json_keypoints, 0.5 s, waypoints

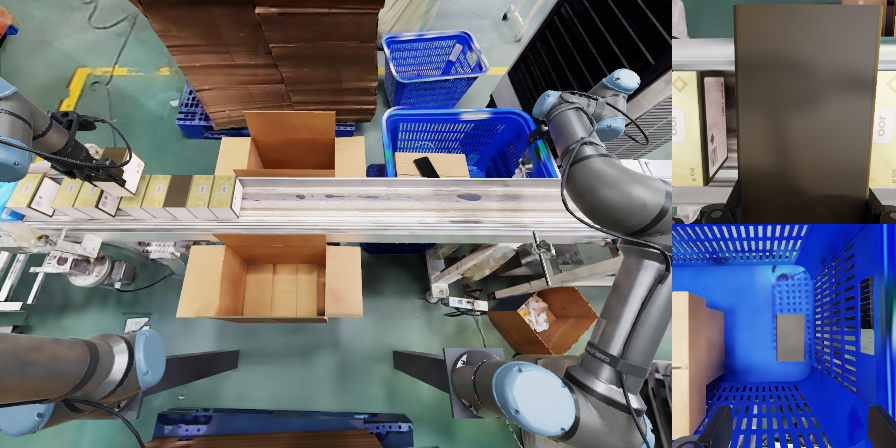R 790 -883 -13, 13 0 -99, 0 -100 0, 88. L 503 532 159, 1 0 -100, 0 -100 0, 68. Camera 102 -91 816, 39 -1 -92, 0 -100 1
{"right": {"points": [774.3, -883.1, 105.9, 790.4, -828.8, -12.8, 790.5, -936.4, -13.3]}, "left": {"points": [502.1, 531.5, 279.1, 503.1, 488.0, 159.0, 502.9, 575.6, 159.2]}}

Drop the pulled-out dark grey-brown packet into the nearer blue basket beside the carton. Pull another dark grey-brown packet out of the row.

{"right": {"points": [774.5, -883.1, 106.1, 790.6, -828.8, -12.6, 790.7, -936.4, -13.1]}, "left": {"points": [592.5, 289.1, 290.7, 593.0, 256.5, 170.7, 592.9, 321.8, 170.7]}}
